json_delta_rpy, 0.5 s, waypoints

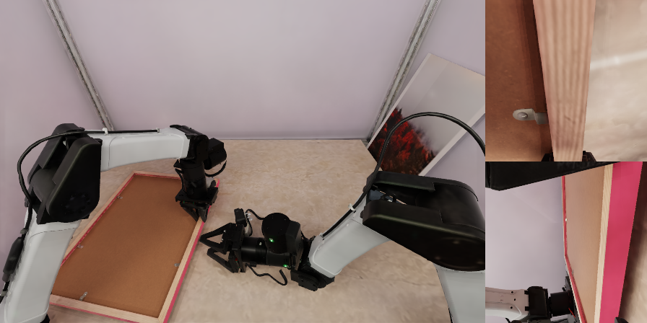R 194 86 79, 20 96 -17, -3 -17 -98, 54. L 305 126 41, -19 -4 -98, -19 -98 7, 14. Camera -86 3 579, 77 0 -64, 0 -100 0

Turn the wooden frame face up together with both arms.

{"right": {"position": {"x": 2.3, "y": 3.3, "z": -2.3}, "rotation": {"roll": 0.3, "pitch": 0.5, "yaw": -0.5}}, "left": {"position": {"x": -1.4, "y": -15.7, "z": 39.8}, "rotation": {"roll": -5.8, "pitch": -1.5, "yaw": -0.5}, "grip": 0.00}}
